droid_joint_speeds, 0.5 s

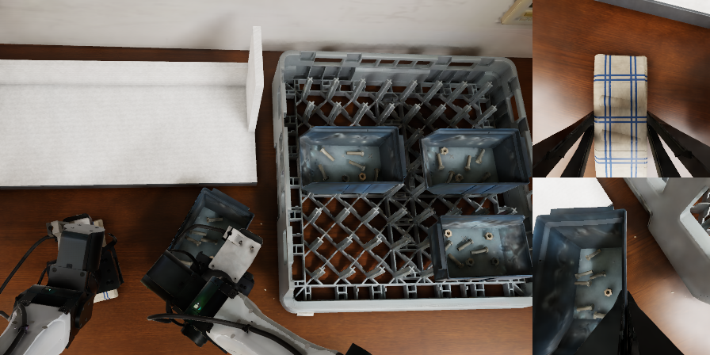R joints 51 109 65 -37 31 80, 296 -19 57, 50 -20 -84, -50 -86 -9, 3. L joints -10 91 36 -12 -10 -23, 308 221 24, 41 9 -91, 25 -97 1, 62. Camera 150 9 953, 32 -11 -94, -4 -99 10

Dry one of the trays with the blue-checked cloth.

[0.01, -0.02, -0.02, 0.02, 0.01, -0.01, 1.00, -0.01, -0.01, 0.00, 0.00, 0.00, 0.00, 0.50]
